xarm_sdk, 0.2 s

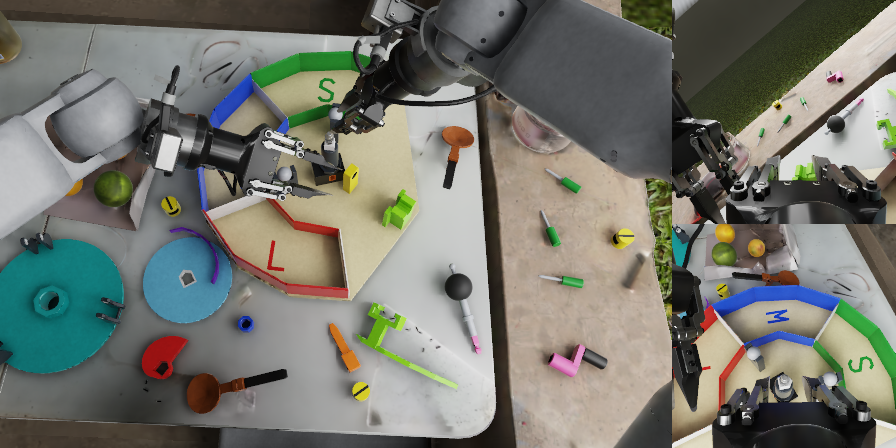R 562 -14 191, 12 49 -86, 97 -24 0, 36. L 458 -5 206, -2 -89 -45, -78 30 -55, 35. Camera 122 -27 896, 37 1 -93, 4 -100 0
right.set_servo_cartesian([562.4, -14.0, 190.6, -179.9, -30.4, 75.9])
right.set_gripper_position(345)
left.set_servo_cartesian([457.6, -4.5, 206.2, -129.4, -44.3, -151.5])
left.set_gripper_position(343)

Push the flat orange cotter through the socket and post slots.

right.set_gripper_position(336)
left.set_servo_cartesian([355.6, -49.9, 110.8, -153.6, -41.3, -150.5])
left.set_gripper_position(338)
